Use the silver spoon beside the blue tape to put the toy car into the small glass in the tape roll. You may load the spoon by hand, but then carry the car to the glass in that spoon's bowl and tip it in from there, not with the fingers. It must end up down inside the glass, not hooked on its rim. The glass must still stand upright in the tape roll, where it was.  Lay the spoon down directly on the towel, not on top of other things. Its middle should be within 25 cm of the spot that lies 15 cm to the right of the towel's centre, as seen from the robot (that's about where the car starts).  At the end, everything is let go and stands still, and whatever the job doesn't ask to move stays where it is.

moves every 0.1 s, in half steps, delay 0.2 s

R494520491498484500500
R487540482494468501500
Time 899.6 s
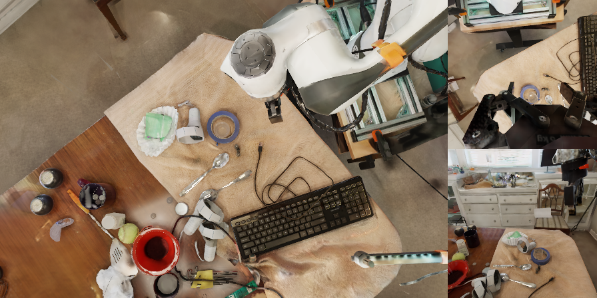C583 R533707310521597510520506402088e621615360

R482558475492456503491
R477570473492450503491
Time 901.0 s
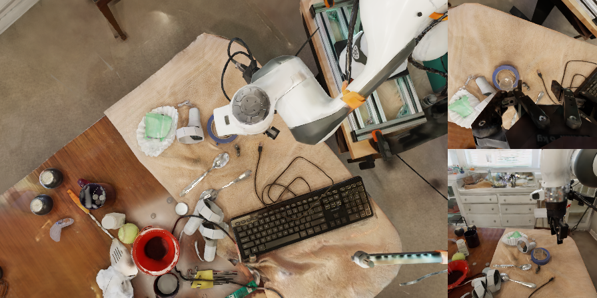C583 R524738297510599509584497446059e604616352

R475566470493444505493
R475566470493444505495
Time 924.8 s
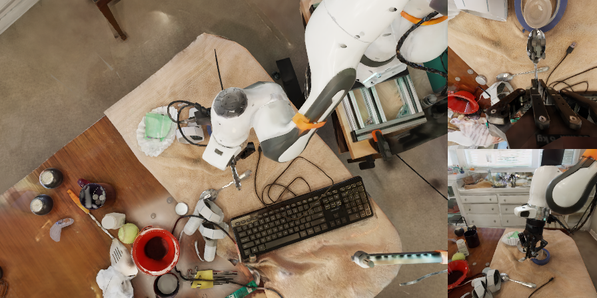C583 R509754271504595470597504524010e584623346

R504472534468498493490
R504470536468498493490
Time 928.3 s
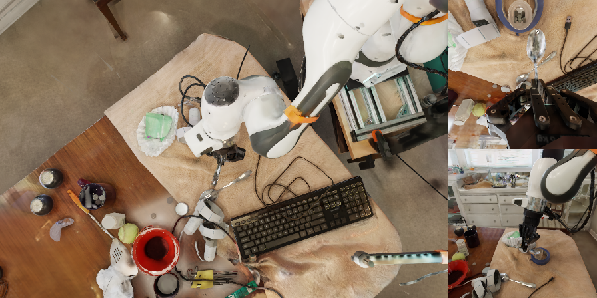C583 R501748271498595469596493473010e583623346

R456540453531544489490
R456540457533544488490
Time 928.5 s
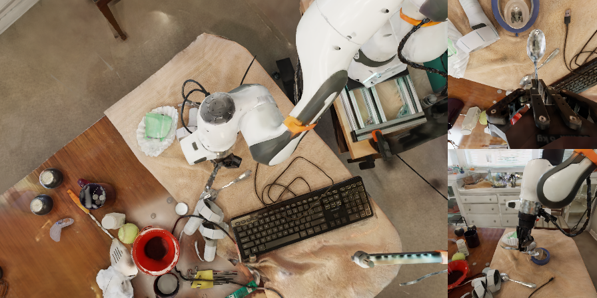C583 R499750269499597476592492462010e580625344

R455552461534540486490
R454562465536538484490
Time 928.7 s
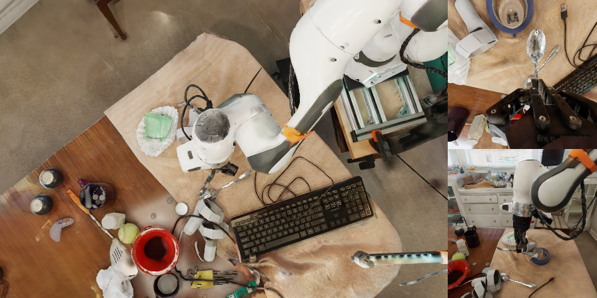C583 R497752266500599484588492453010e577628340

R453582473539534481490
R450600482541530479490
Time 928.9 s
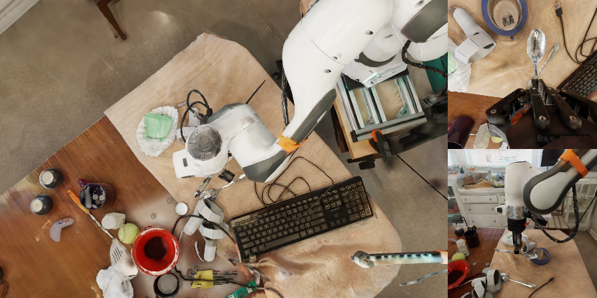C583 R496754265503600491582492444010e574631337

R451608486541526479490
R451606488537524482490
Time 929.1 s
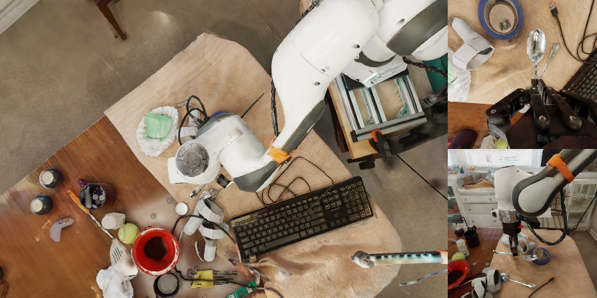C583 R495758264509600499577492437010e570636332

R455594487532520487490
R462580488529514491490
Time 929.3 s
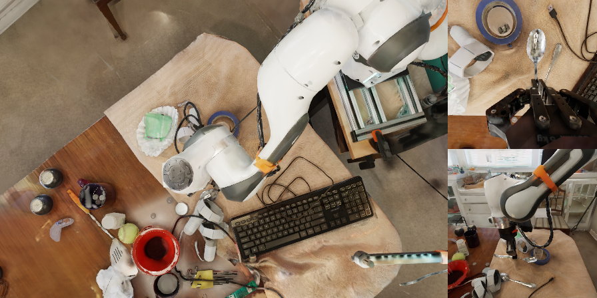C583 R493764265517598507573493432010e564643328

R466566489526512496490
R472556489522510498490
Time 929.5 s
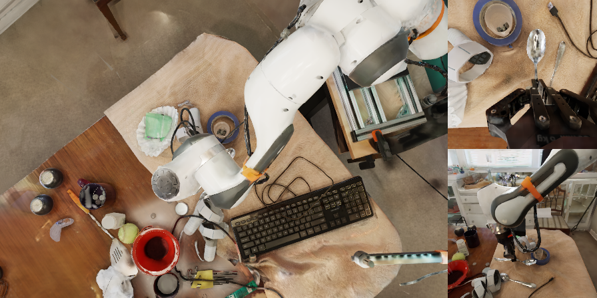C583 R492770265522597512570493429010e560651324

R474548490520508499490
R478538491516506501490
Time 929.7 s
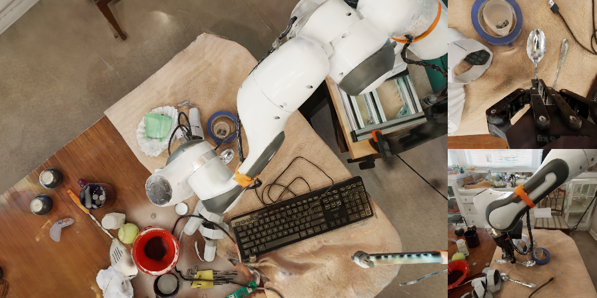C583 R491773264526595516568494427010e557657322

R479536493515504504490
R483538497513504504490
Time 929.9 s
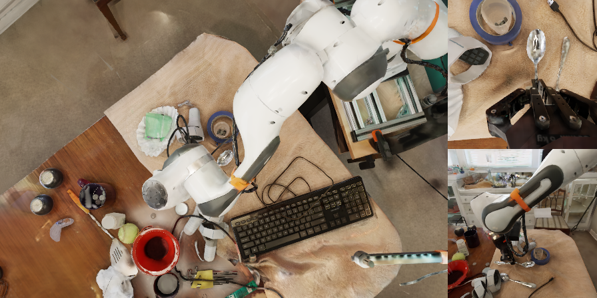C583 R490775264528594518567494426010e556660320

R486538498513502504490
R488540498513502504490
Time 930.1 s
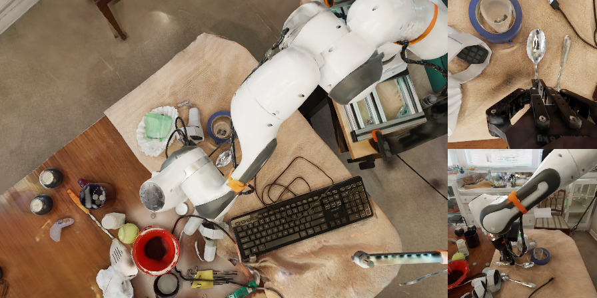C583 R489777264529594518567494426010e555663319

R488538498513502504490
R488532498513502506490
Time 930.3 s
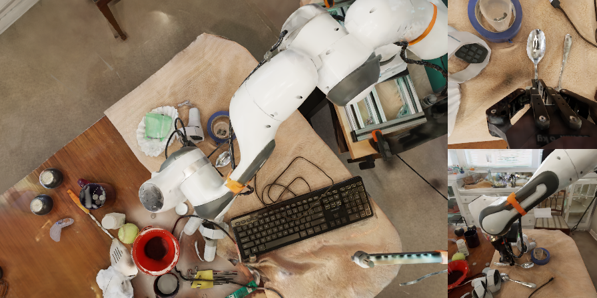C583 R489778264529594519566494425010e554664319

R488528500511502506490
R488522500511502506490
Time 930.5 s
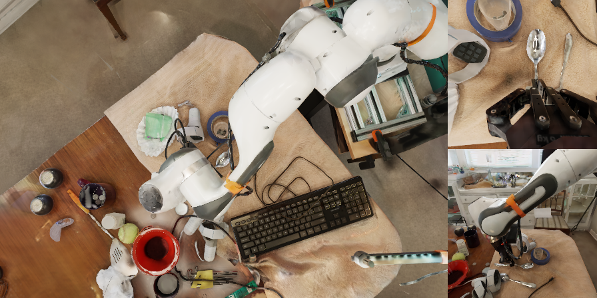C583 R489779263530593519566494425010e554666319

R488520500511502506490
R490520502511502506490
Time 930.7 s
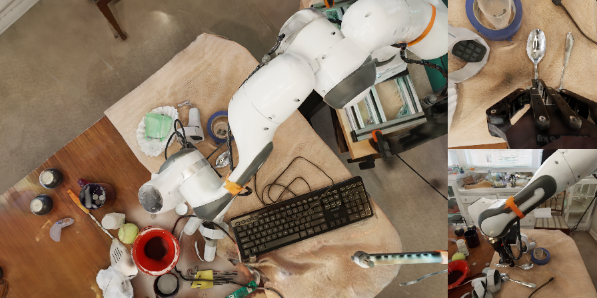C583 R489780263530593519566494426010e554667318

R490522502511502506490
R492520499509502507490
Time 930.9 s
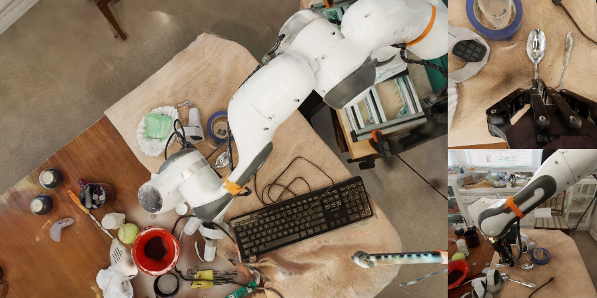C583 R489780263530593520566495425010e554667318

R494516499507502503490
R496508499
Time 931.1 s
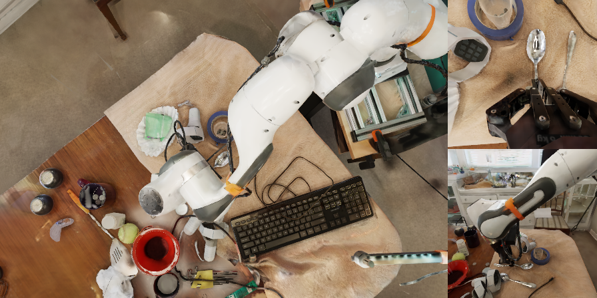C583 R488781264528593523566498425010e554669317

hold
R496496501
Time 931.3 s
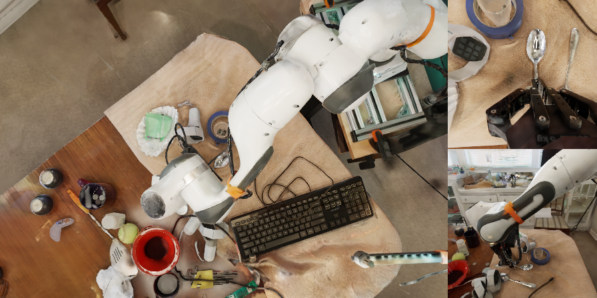C583 R488782263528593524566499425010e554670316

hold
R502498502
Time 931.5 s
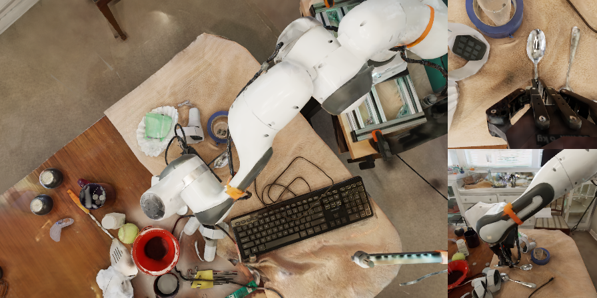C583 R488783263528593524566500425010e553671316

R504498501
R504500501
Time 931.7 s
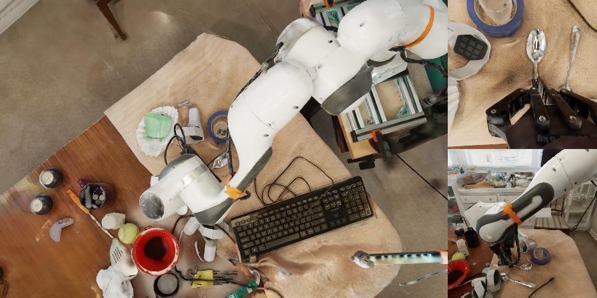C583 R487782263528593524566500425010e553671316

R504500501
R504500501
R504500501
R504500501
R504500501498500500520
R504500501498500500520
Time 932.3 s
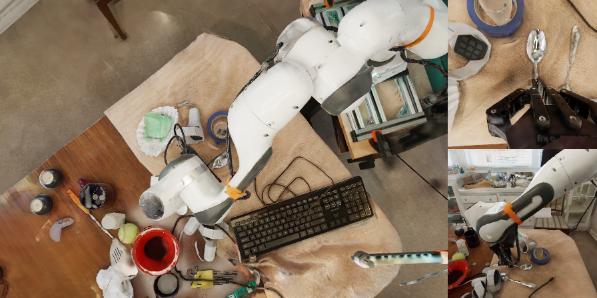C583 R487782263528593524566500425010e553671316

R504498501498500500519
R502496500498500500510
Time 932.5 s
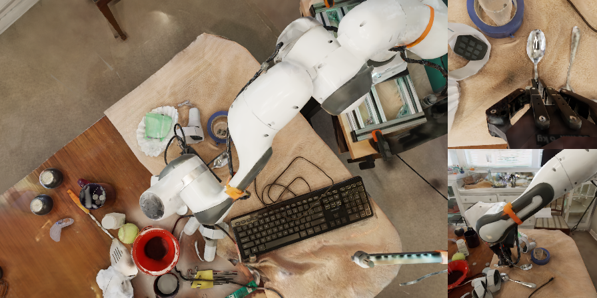C583 R487782263528593524566500425015e553671316

R500496498
R500496498
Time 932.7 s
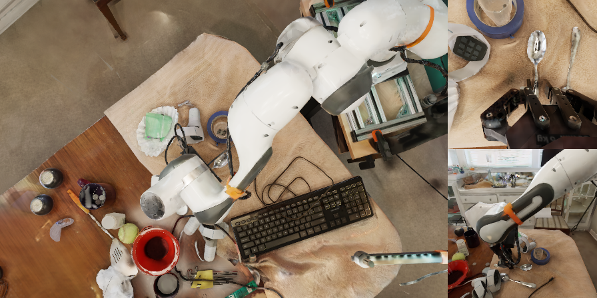C583 R488783264528593525566500425029e553671316

R500496498
hold
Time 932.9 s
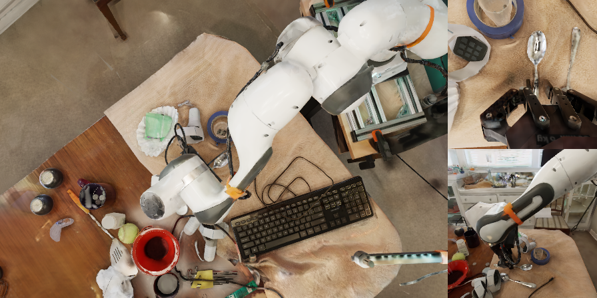C583 R488782264528593525566500425030e553671316

hold
hold
